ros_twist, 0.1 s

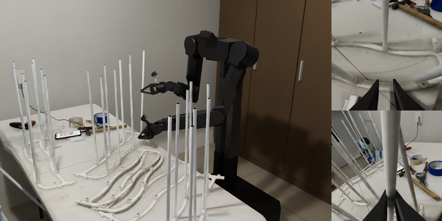R 353 -278 306, 84 -52 -17, -54 -78 -31, 10. L 437 -173 61, 53 -65 -55, -76 -65 2, 22. Camera 1376 1486 921, -53 -78 -34, -83 56 0

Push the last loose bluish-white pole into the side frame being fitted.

right_twist: {linear: {x: 0.000, y: -0.004, z: -0.005}, angular: {x: 0.00, y: 0.00, z: 0.00}}
right_gripper: {position: 0.000}
left_twist: {linear: {x: 0.006, y: -0.019, z: -0.049}, angular: {x: 0.00, y: 0.04, z: -0.01}}
left_gripper: {position: 0.023}
